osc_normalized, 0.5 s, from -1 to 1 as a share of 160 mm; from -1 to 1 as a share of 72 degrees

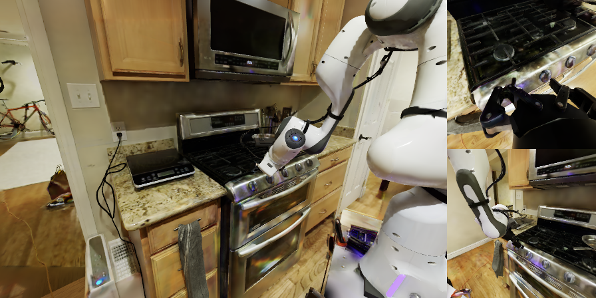R 482 -231 57, 52 -51 -69, -73 -68 -5, 84. Camera 151 541 450, 56 -76 -32, -80 -60 1

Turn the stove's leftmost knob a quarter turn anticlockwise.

[-0.050, 0.233, -0.083, -0.003, 0.041, 0.215, -1.00]
